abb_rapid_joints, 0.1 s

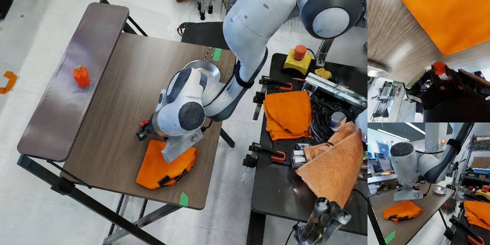R joints 5 50 11 -99 -87 148 121, 688 135 40, 49 -32 -82, 55 84 0, 38. Camera 402 798 1173, 13 -52 -84, -97 -25 0
MoveAbsJ [4.8,50.5,10.8,-98.9,-86.9,148.0,121.1], vmax, fine, tool0;
g_MoveTo 37.5;

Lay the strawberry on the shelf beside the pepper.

MoveAbsJ [-1.5,41.7,12.6,-102.9,-81.2,152.4,106.2], vmax, fine, tool0;
g_MoveTo 0.2;
